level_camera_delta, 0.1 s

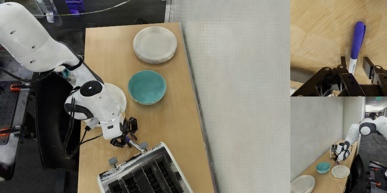R -62 909 248, 32 91 -25, 61 0 79, 37. Camera 926, 0 89 45, 100 0 0

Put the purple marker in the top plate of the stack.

R498499501501500500464
